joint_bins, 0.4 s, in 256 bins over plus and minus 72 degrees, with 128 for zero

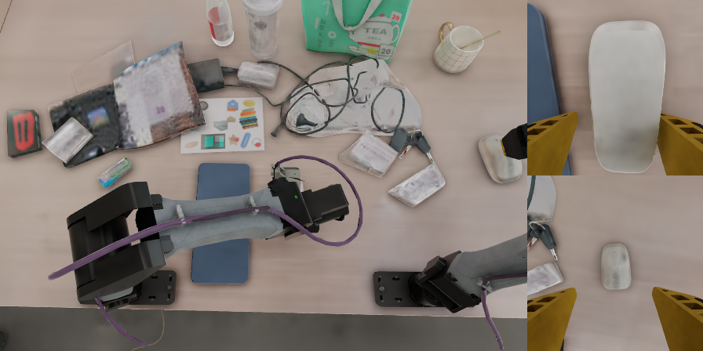R joints -42 102 82 -61 -12 -53, 288 -528 113, 24 6 -97, 20 -98 -1, 92. L joints -71 112 73 -47 -14 -71, 156 -21 26, 26 1 -97, 0 -100 -1, 88. Camera -1 5 752, 32 2 -95, 1 -100 -2

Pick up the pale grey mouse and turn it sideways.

129 134 117 144 128 127 254 125 121 137 112 128 125 240
